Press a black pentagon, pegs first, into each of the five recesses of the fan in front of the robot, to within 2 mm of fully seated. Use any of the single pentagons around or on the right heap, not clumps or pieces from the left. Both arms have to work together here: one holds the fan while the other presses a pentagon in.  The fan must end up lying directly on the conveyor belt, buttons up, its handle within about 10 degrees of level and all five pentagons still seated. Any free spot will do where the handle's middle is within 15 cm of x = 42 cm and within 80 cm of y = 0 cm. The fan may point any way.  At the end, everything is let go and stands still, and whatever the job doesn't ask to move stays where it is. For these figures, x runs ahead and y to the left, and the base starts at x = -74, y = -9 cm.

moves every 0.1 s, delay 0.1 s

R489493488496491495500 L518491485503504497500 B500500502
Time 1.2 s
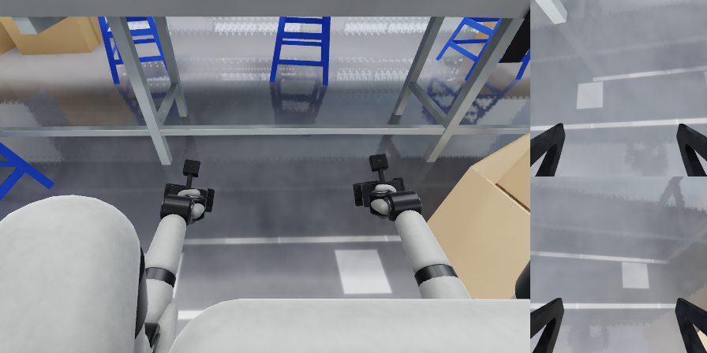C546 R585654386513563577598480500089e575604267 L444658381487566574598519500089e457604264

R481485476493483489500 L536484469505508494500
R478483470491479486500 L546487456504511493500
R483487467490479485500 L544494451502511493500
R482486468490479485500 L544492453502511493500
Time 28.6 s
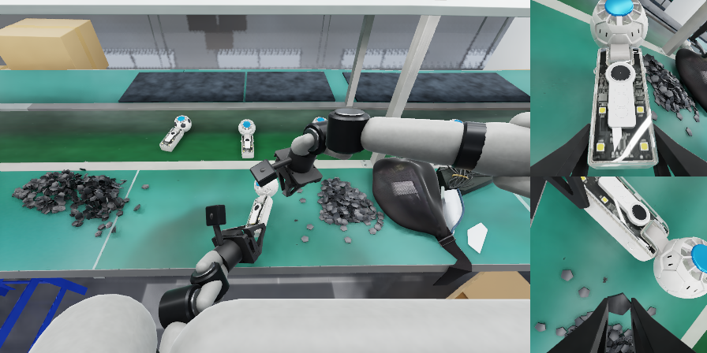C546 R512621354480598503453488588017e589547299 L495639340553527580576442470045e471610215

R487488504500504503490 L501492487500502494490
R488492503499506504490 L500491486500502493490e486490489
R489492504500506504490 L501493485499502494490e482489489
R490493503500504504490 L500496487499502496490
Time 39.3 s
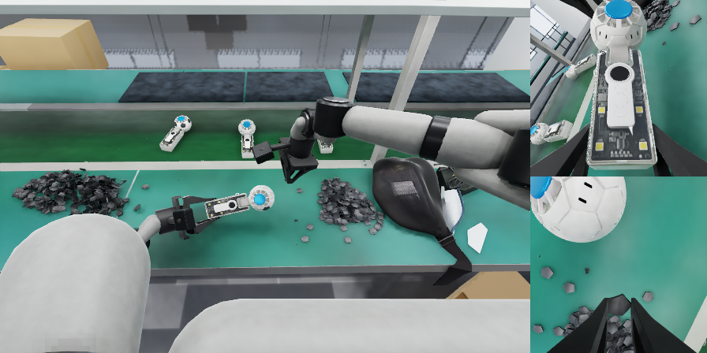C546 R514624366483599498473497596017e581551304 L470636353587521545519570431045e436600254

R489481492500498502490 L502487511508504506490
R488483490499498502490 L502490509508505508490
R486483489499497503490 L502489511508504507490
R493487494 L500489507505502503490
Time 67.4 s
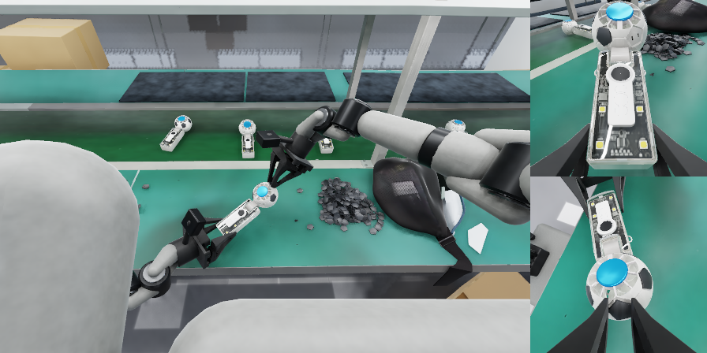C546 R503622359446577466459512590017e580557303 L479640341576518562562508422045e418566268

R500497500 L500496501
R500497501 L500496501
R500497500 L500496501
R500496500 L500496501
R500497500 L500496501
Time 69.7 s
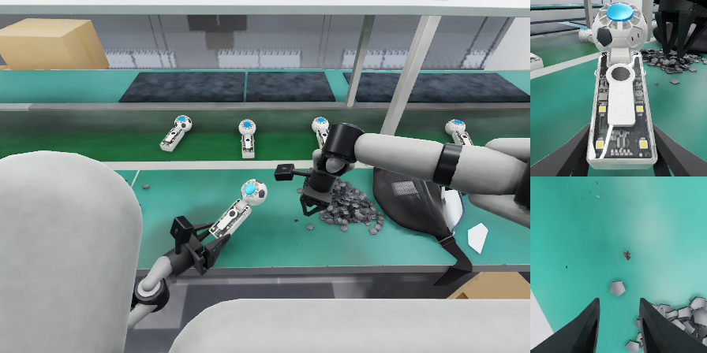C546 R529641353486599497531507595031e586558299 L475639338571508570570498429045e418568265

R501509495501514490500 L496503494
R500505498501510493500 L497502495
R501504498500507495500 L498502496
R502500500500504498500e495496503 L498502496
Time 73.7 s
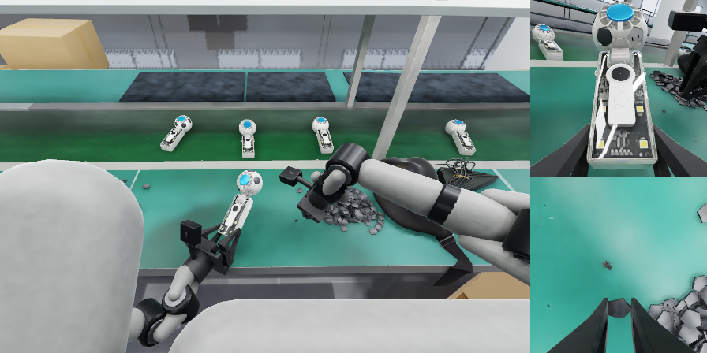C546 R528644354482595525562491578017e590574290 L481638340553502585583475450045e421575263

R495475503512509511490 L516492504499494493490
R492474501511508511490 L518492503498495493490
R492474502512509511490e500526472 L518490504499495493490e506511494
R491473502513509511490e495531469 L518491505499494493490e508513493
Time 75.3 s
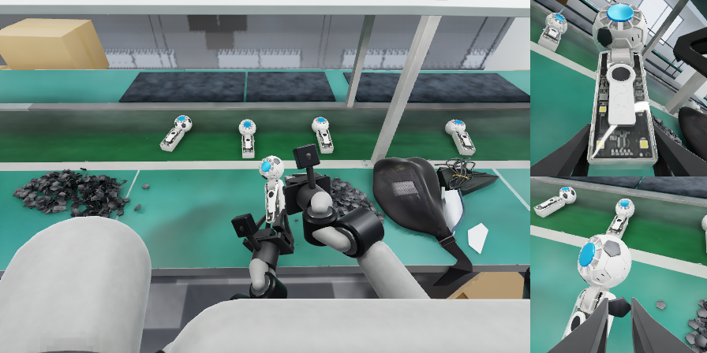C546 R514614359468536588594501534017e574609249 L507633347523500597580443481045e444603247

R495495508505503505490 L511490504501497498490e525511481
R495496506504503504490e473505488 L513491501501498497490
R496495505504502503490e470505485 L512492501
R497497505501501503490 L506492502e516503486
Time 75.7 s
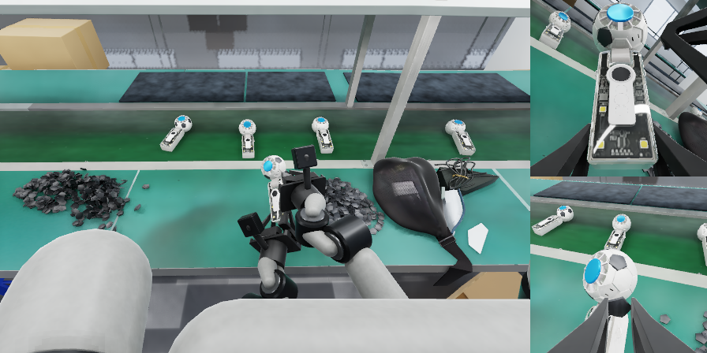C546 R512614362470528591595504530017e568611247 L510633348518501598579441486045e451607242

R499497507 L503493501e517504481
R499496509e482499499 L503493498
R499494507e483499498 L505492498
R500497503 L503491501e505498496
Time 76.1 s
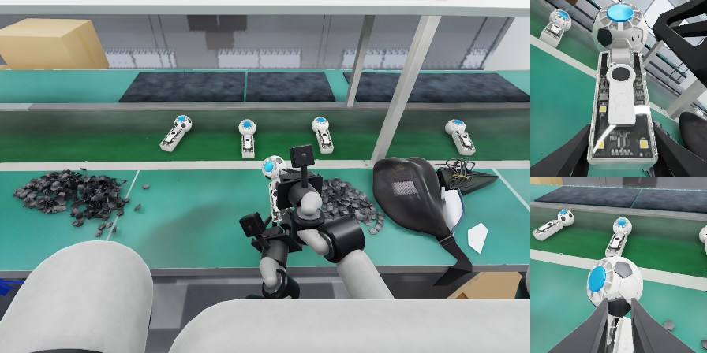C546 R511613364470526592595505530017e561612245 L511633348518501598579441486045e455609238

L503490501e505498496
L502493500
R501498500 L501496499
R501498500 L501496500
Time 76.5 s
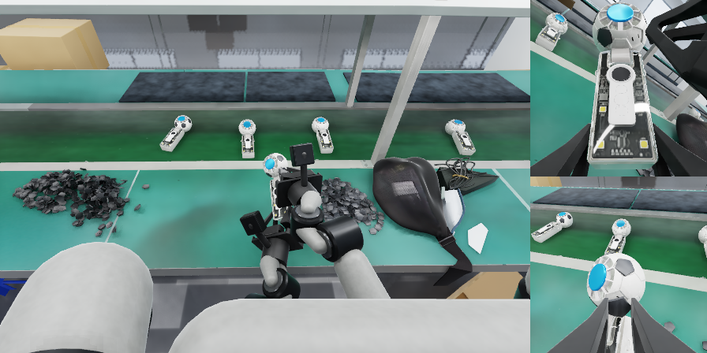C546 R511613365470526592595505529017e559612245 L511632349518499598579441485045e456609237

R500497500 L501496500
R500496500 L500496500
R500496500 L499496500
R500496500 L499496501
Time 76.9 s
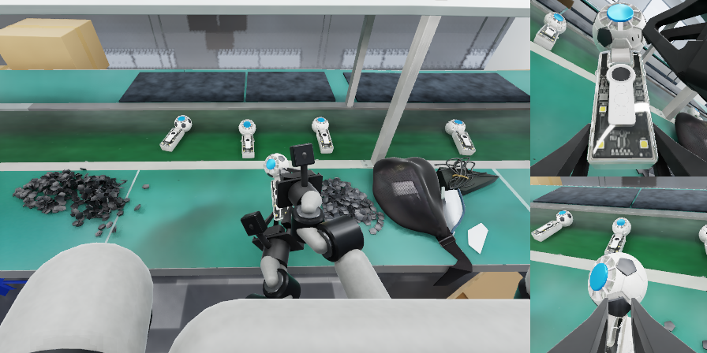C546 R511614365470526592595505530017e559612244 L511632349519499598579441484045e456609237

R500496500 L500496501
R500496500 L500496500
R500496500 L500496500
R500497500 L500497500
R500496500 L500497500
R500496500 L500497500
R499501503501500500490 L500497500
R497504505502500501490 L500497500
R498504504e486498495 L500497500
R498498505e482498496 L500497500
R498497506 L500497500
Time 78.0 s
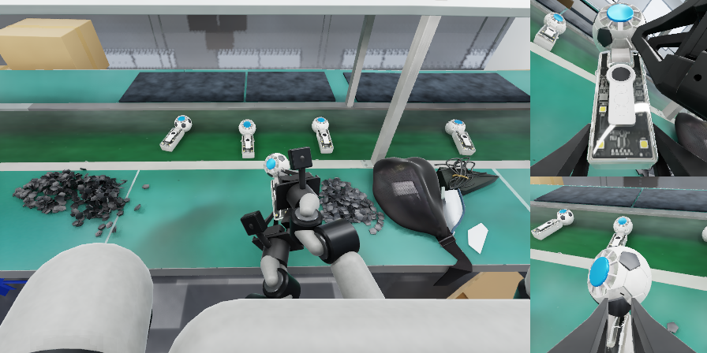C546 R510617366469525592595505530017e557613244 L511632349519499598579441484045e456609237

R499497506 L500497500
R498499507 L500497500
R498499508e487497502 L500496500
R498498508e485497501 L501496500
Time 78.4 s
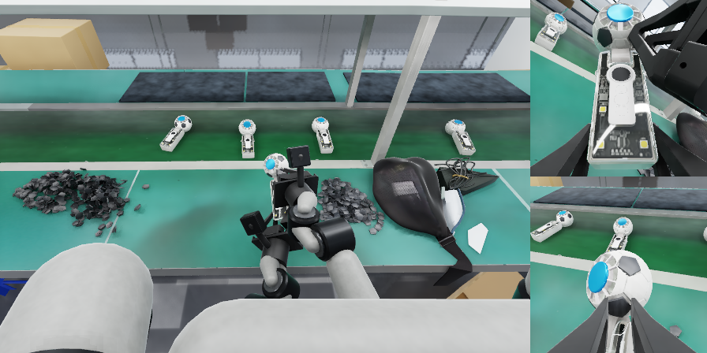C546 R509617368469525592595505530017e554613244 L511632349519500598580441485045e456609237

R500496504 L501496500
R501497502 L501496499
R501497502 L502497498
R501497502 L502496498
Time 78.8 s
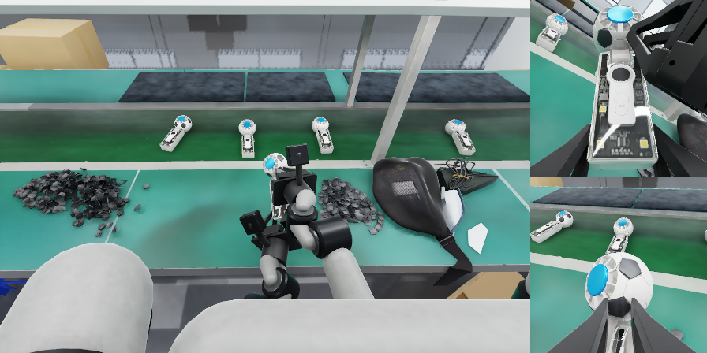C546 R509617369470525592595506530017e551613244 L511632349518499598580441485045e456609237

R501497502 L501496499
R500497501 L501496499
R500497501 L502496499
R500496501 L502496499
R500496501 L501496499
R500496501 L501496499
R500496501 L502496499
R500496501 L502496499
R500496501 L501496499
R500496500500500500514 L501496499
R500496500500500500511 L501496499
R500496499500500500508 L501496499e514500487
R501494499 L500496500e519501482
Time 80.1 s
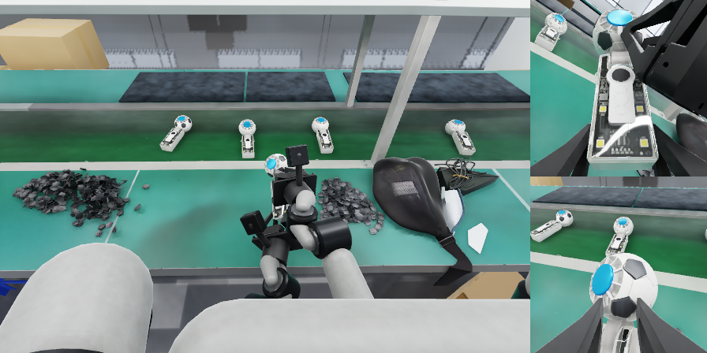C546 R509618369469525592595506530026e551613244 L511632349519499598579441484045e456610236

R501494499e504497501 L501496499e513499489
R503493493 L500497500
R505490488 L500496500
R512486483 L481497516496500506490e507499494
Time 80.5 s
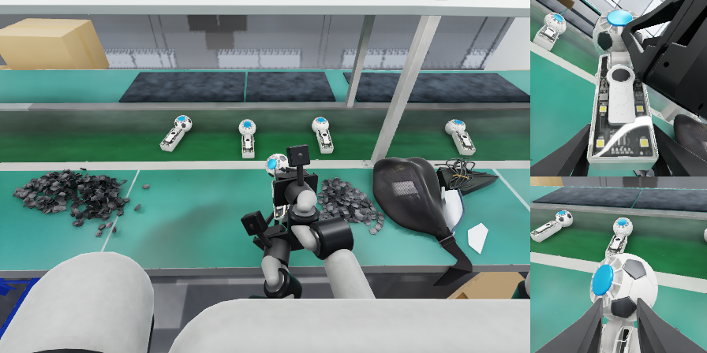C546 R510616368470525592595505530026e552613243 L512631349519499598579440484045e460610233

R517485479 L462496531492499511490e502499501
R525485484 L453491538493497512490
R531486491 L457490537493498512490
R532487493 L454492538492498513490e494497521
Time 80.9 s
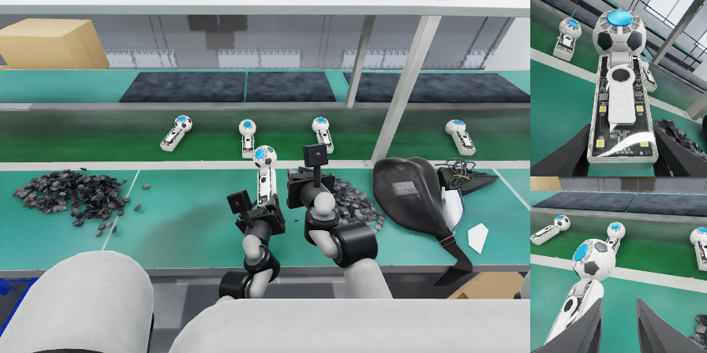C546 R519611363471524592596505529026e557613238 L500631360519510598587451489045e458611236

R530485492 L452492538492498513490e500498521
R530486492 L456490537492498511490
R530486493 L458488537493499512490
R520488497501499496500 L454489538493498513490e498493533
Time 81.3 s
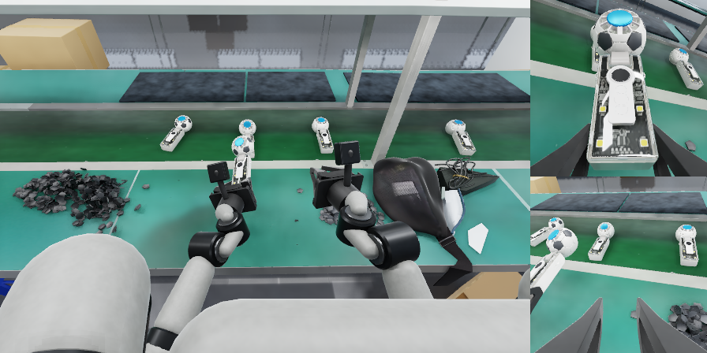C546 R531608360470525592595509529026e568611236 L482630374514526596595468494045e455610246

R507491499502499496500 L453492537492498513490e502492534
R497496497 L456494537491498512490
R498496498 L457490538492499512490
R498496498 L458487535494499511490
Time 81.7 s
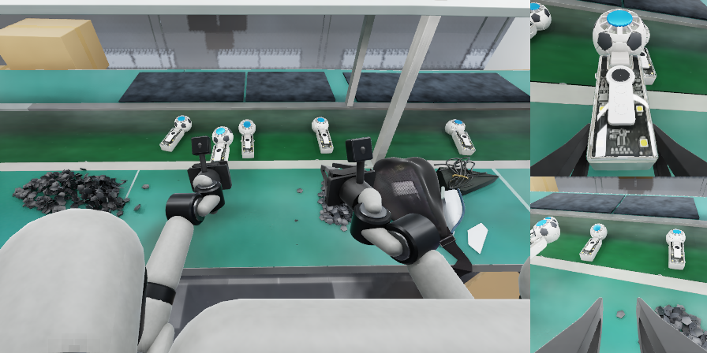C546 R535606360470525592595505529026e584606240 L465630388507540592599486499045e452606260

R498496498 L462488530495499510490e500484531
R499495499 L473493520496499507490e506490521
R499495499 L483496512497498503490
R500496499 L495499505
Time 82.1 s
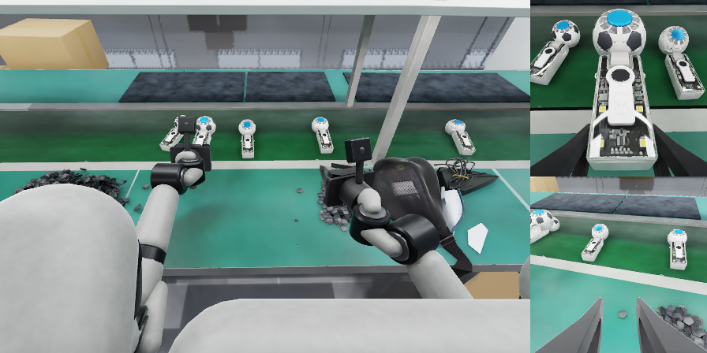C546 R535606360470525592595505530026e584606240 L451627399500545589600500500045e450601271

R500497499 L496497502
R500497500 L498497500
R500496500 L498498499
R501496500 L498498499
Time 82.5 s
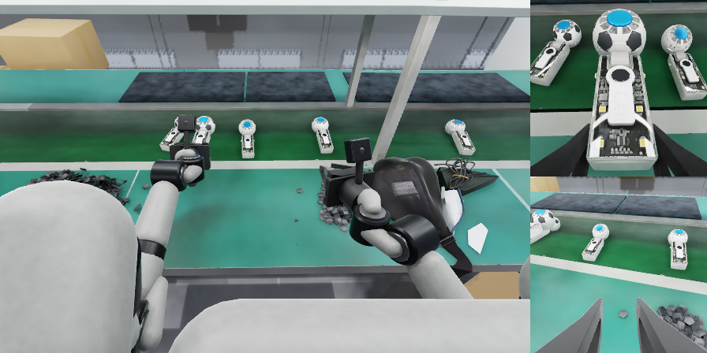C546 R535606360470525592595505530026e584606240 L451627400500546589600501500045e450600273

R501496500 L498498499
R500497500 L498498499
R501497500 L498498499
R501497500 L499498499
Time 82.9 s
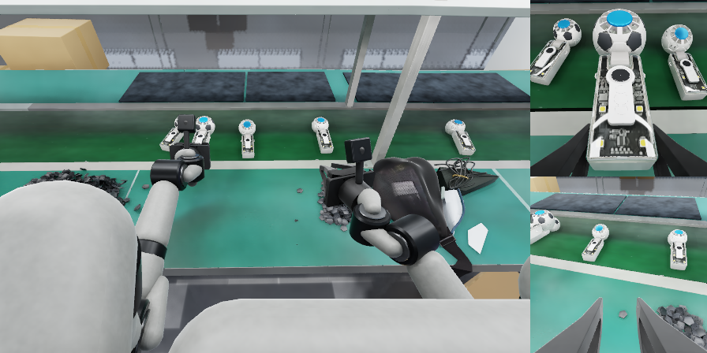C546 R535606360470525592595505530026e584606240 L450627400500547588600500500045e450601273

R500497500 L500497499
R500497500 L500497500
R500497501 L500496500
R500497500 L500496500
R500496500 L500496500
R500497500 L500496500 B505500500
R500497500 L500496500 B510500500
R500497500 L500497500 B515500500
R500497500 L500497500 B518500500
R500497500 L500496500 B518500500
R500496500 L500496500 B518500500
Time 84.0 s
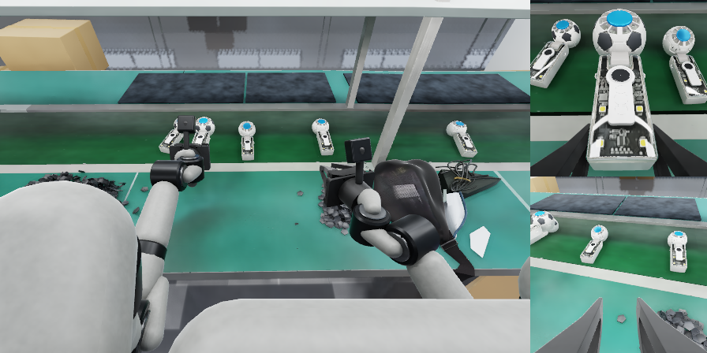C546 R533605361470525592595505529026e581606241 L449627402500547588600500500045e448600275

R500496500 L500496500 B518500500
R500497500 L500497500 B518500500
R500497500 L500497500 B519500500
R500497500 L500496500 B519500500
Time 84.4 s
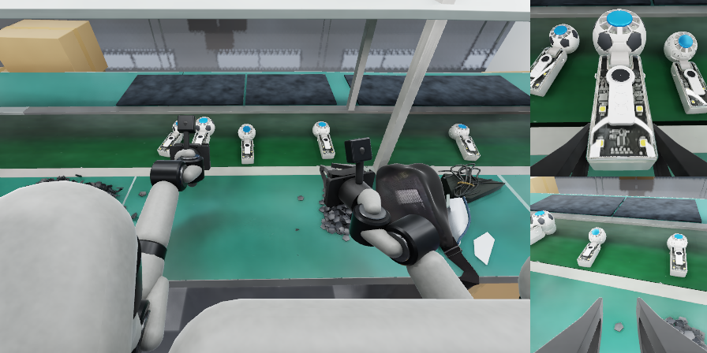C546 R536604361470525592595505529026e584605241 L452626401500547588600500500045e451599275

R500496500 L500496500 B519500500
R500497500 L500497500 B519500500
R500497500 L500497500 B518500500
R500497500 L499497500 B518500500
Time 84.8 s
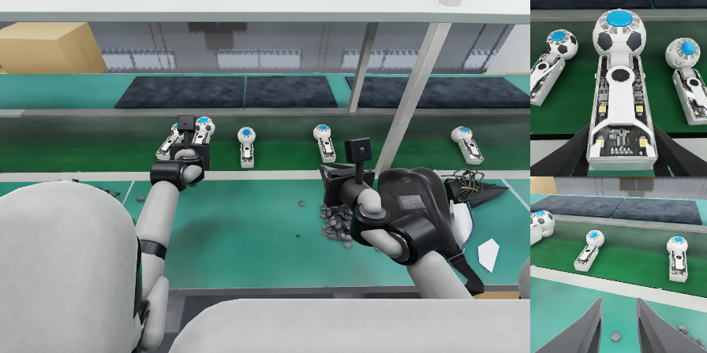C546 R538603360469525592595505530026e588604241 L454625400499547588600500501045e455599273

R500496500 L500497500 B518500500
R500496500 L500497500 B519500500
R500496500 L500497500 B519500500
R500497500 L500497500 B519500500
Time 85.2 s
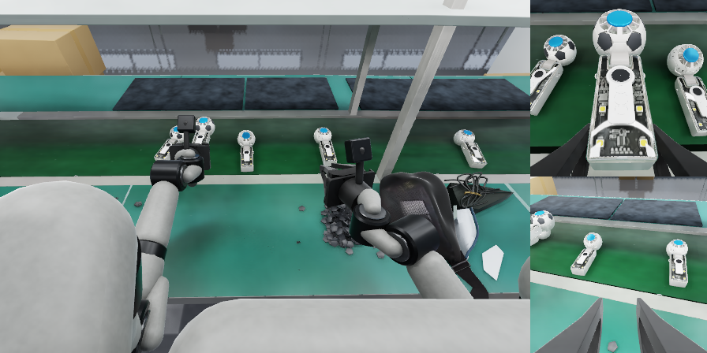C546 R538604357470525592595505530026e588605237 L454626397500547588600500500045e454599270

R500497500 L500497500 B519500500
R500497500 L500497500 B518500500
R500496500 L500497500 B518500500
R500496500 L500497500 B518500500
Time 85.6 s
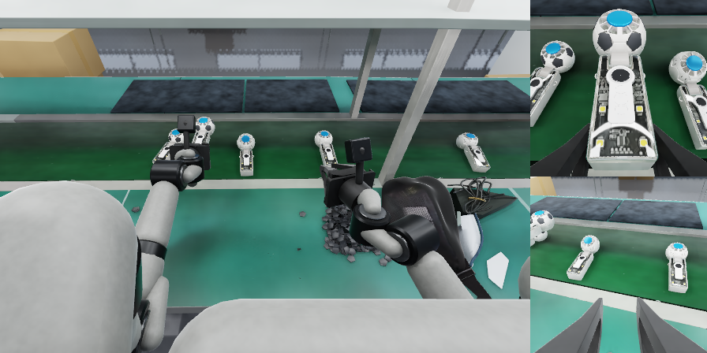C546 R538607358471525593596505528026e586608237 L455629399501547588600500499045e453602272

R500497500 L500497500 B518500500
R500497500 L500497500 B519500500
R500497500 L500497500 B519500500
R500496500 L500497500 B519500499
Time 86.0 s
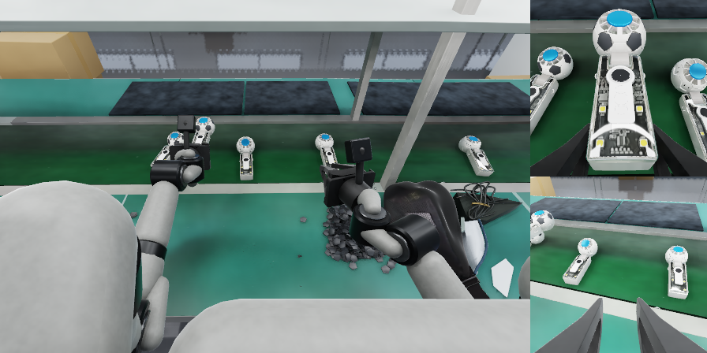C546 R534605363470525592595505530026e584606243 L450627403500547588600500500045e450600276

R500496500 L500496500 B519500500
R500497500 L500496500 B518500500
R500497500 L500497500 B518500500
R500496500 L500497500 B518500500
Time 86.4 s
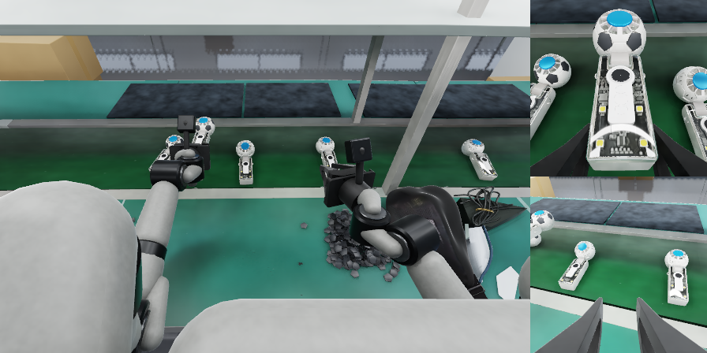C545 R536603359471525592596505529026e584603239 L452624400501547588600500499045e450598273

R500497500 L500497500 B518500500
R499497500 L500497500 B514500500
R500496500 L500496500 B509500500
R500496500 L500496500
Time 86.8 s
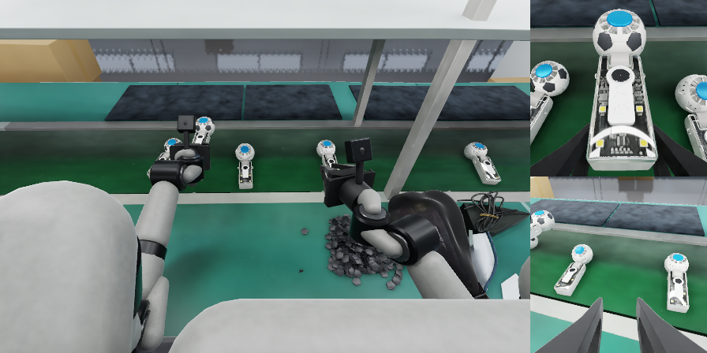C546 R533603359470525592595505529026e582604239 L449625400500547588600500500045e449599273

R500497500 L500497500
R500497500 L500497500
R500497500 L500497500
R500497500 L500509502
R500497500 L500522504
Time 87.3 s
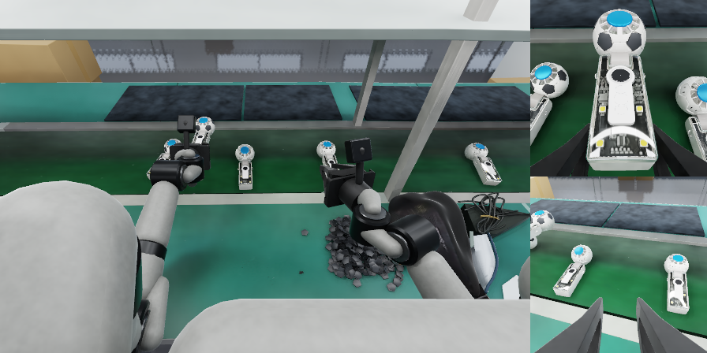C546 R533603359470525592595505529026e582604239 L449625400500546589600500500045e449599273

R500496500 L501530504
R500496500 L503526505
R500497500 L503522505
R500497500 L503518505e513497507
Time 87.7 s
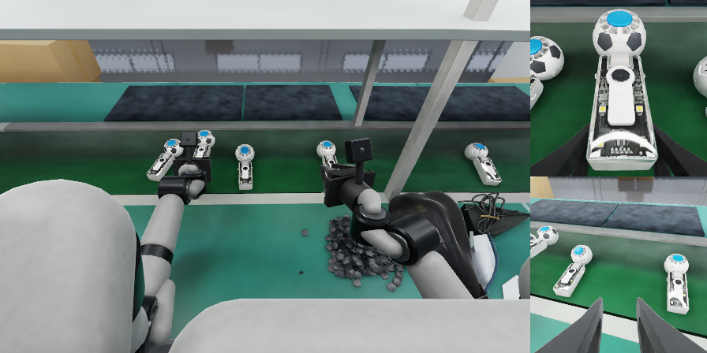C546 R533603359470525592595505529026e582604239 L448639400499547588600500501045e451599274

R500497500 L504516503e512498506
R500497500 L503512502
R500497500 L502507502
R500497500 L500503502
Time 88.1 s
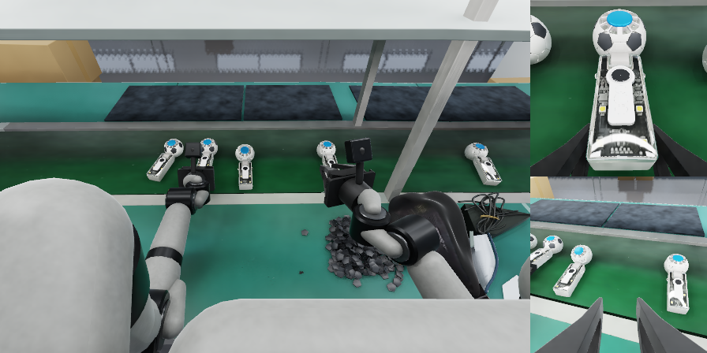C546 R533603359470525592596505529026e582604239 L449648401500548588600500500045e455599276

R500496500 L500499502
R500496500 L501500500
R500497500 L501498500
R500497500 L501500499
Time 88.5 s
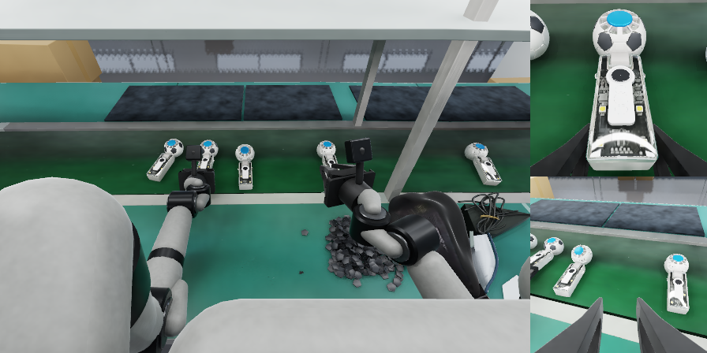C546 R533603359470525592595505529026e582604239 L449650401500546589600500500045e455599277

R500496500 L500502498
R500497500 L500504497
R500497500 L501505497
R500496500 L501504497
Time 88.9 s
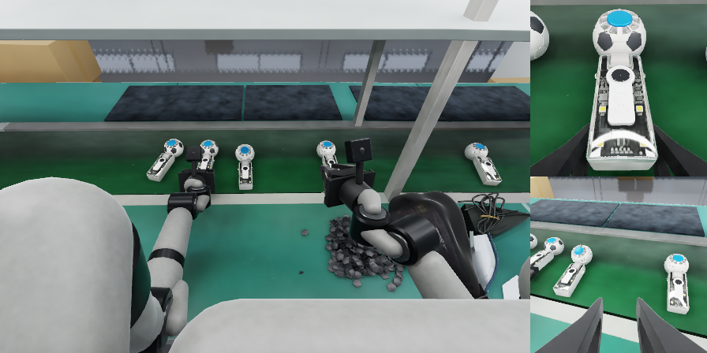C546 R533603359470525592595505529026e582604239 L449650401500545589600500500045e456599277

R500496500 L500503497
R500497500 L500502497
R500497500 L501502497
R500497500 L501502497
R500497500 L501502497
R500497500 L501502497
R500496500 L501502498
R500496500 L501501498
R500497500 L501501498
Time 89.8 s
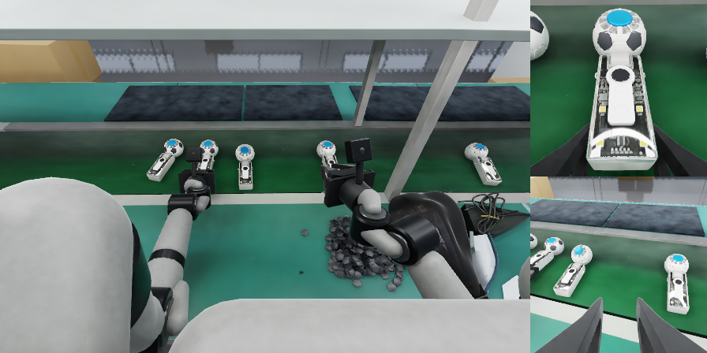C546 R533603359470525592595505529026e582604239 L449651401500545589600500500045e456599277

R499497500 L500500498
R499496500 L499500498
R500496500
R500497500
R500497500
R500496500
R500497500 L500498499
R500497500 L500498499500500500522
R500496500 L500497499500500500522
R500496500 L500496500500500500520
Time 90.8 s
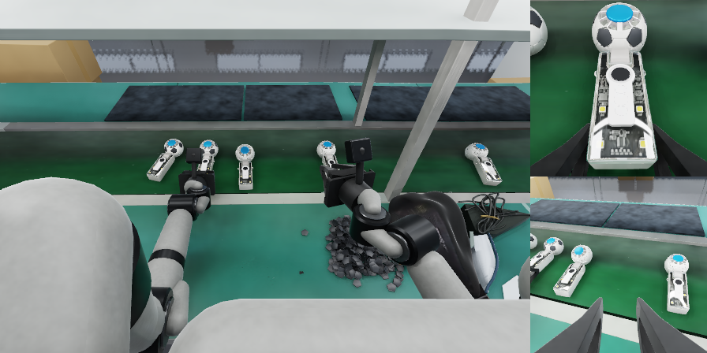C546 R533603359470525592595505529026e582604239 L449653400500547588600500500054e456599277

R500497500 L501488505
R500497500 L501489505
R500497500 L500490504
R500496500 L500491503
R500497500 L500492503
R500497500 L501493502
R500497500 L500480495
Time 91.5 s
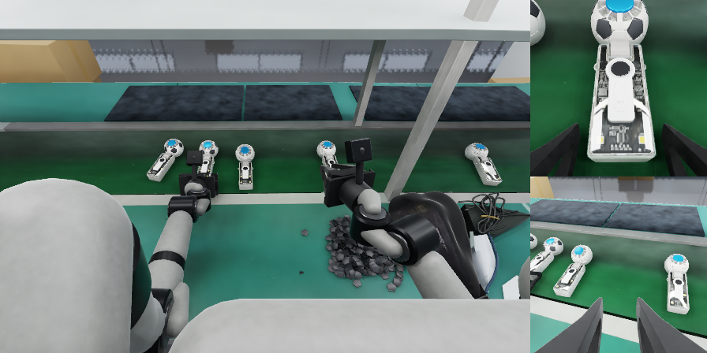C546 R533603359470525592595505529026e582604239 L449653399500547588600500500065e456600276

R500496500 L500468487
R500496500 L497463481
R500497500 L495470475
R500497500 L496479480
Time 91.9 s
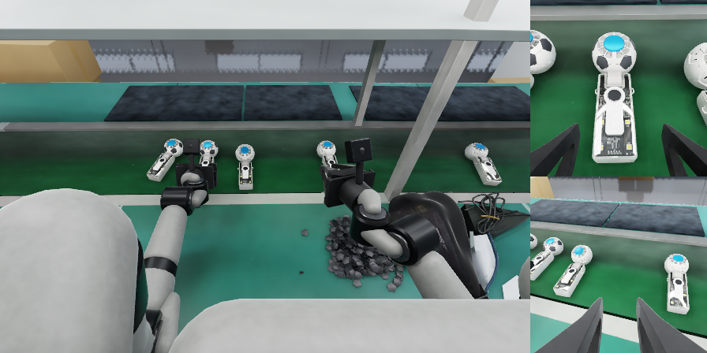C546 R533603359470525592595505529026e582604239 L450639396502545589600500498065e453602269

R500497500 L495484487
R500496500 L495493492e504501493
R500496500 L496499494e506501495
R500497500 L498502497
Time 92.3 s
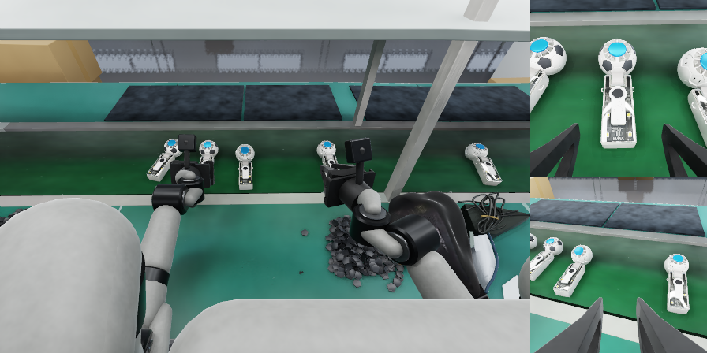C546 R533603359470525592595505529026e582604239 L449634392500546589600500499065e451603265

R500497500 L501499498
R500497500 L500499498
R500496500 L500499498
R500497500 L500499499
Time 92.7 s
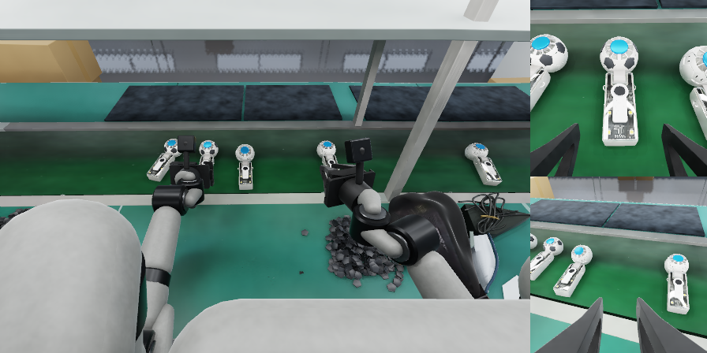C546 R533603359470525592595505529026e582604239 L449635392500546589600500500065e452604264

R500497500 L500498499
R500497500 L500497499
R500496500 L500497500
R500496500 L500497500
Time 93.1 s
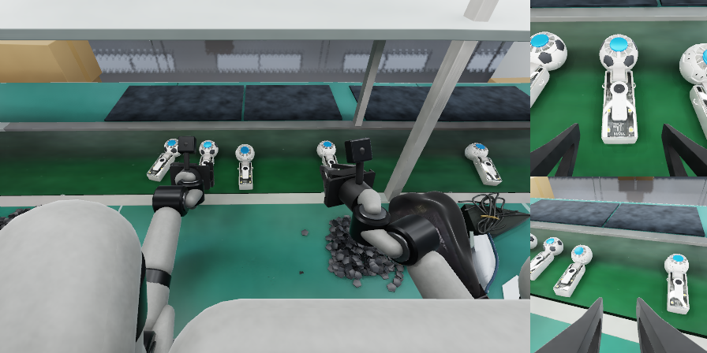C546 R533603359470525592595505529026e582604239 L449635391500546589600500500065e452604264

R500497500 L499497500
R500497500 L500497500
R500497500 L500497500
R500496500 L500496500
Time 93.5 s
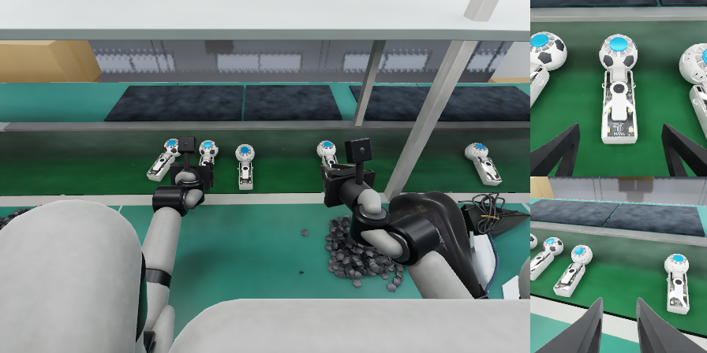C546 R533603359470525592595505529026e582604239 L449635391500546589600500500065e452604264

R500496500 L500496500
R500497500 L500497500
R500497500 L499497500
R500497500 L500497500
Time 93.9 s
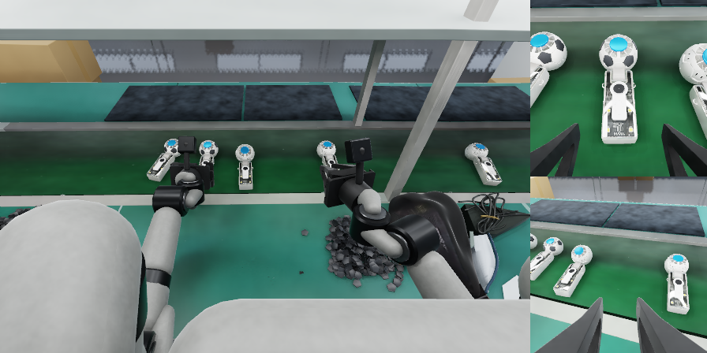C546 R533603359470525592595505529026e582604239 L449635391500546589600500500065e452604264

R500496500 L500496500
R500496500 L499496500
R500497500 L499497500
R500497500 L500497500
done
